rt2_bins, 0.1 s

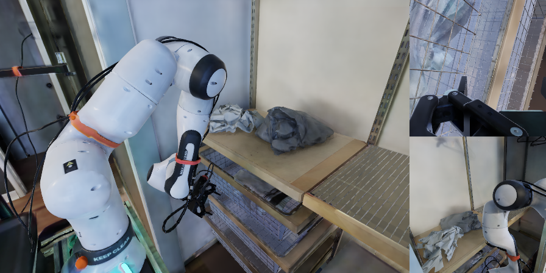R 420 91 -273, 65 -31 -69, -76 -20 -62, 88. Camera 10 -436 415, 52 72 -45, 79 -61 -8

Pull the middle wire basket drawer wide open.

0 132 128 118 128 125 130 1
